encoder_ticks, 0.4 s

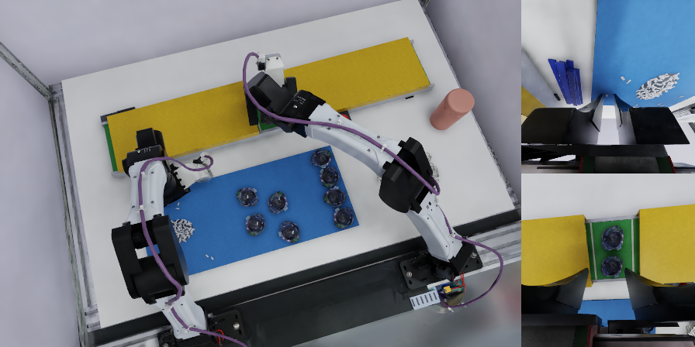R joints 37 138 125 -43 23 34, 492 1 83, 66 -1 -75, -6 -100 -4, 75. L joints -1 115 78 -56 0 73, 344 335 17, -4 1 -100, -96 -27 4, 20. Camera 44 151 1052, 28 -8 -96, -27 -96 0
2466,3616,3466,1563,2315,2431,75,2033,3352,2941,1415,2051,2879,20

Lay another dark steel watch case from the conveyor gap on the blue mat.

2465,3648,3450,1569,2337,2448,75,2032,3348,2933,1430,2050,2888,21
